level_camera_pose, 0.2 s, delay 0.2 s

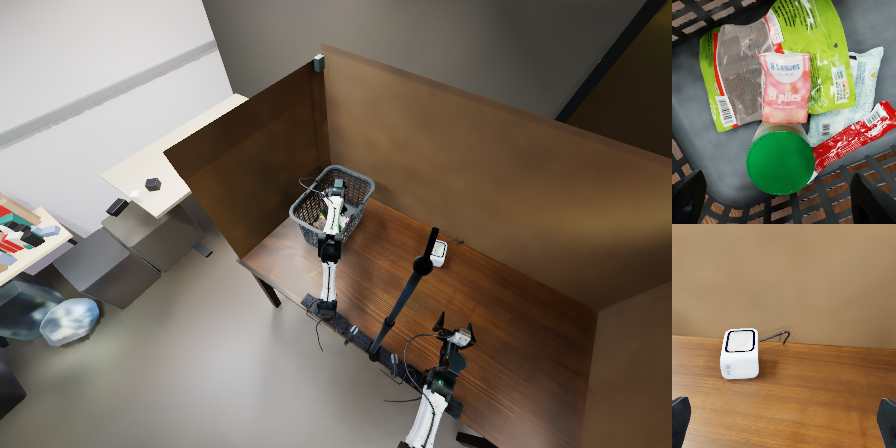R 483 1071 263, 43 -2 90, 90 2 -43, 104. L -19 1074 792, -14 96 24, 84 -1 53, 76. Camera 1274, 0 82 57, 100 0 0
R621768316543498590590502457104 L495769448486596524584499553076

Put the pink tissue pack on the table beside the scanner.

L493772449484596523583501556076
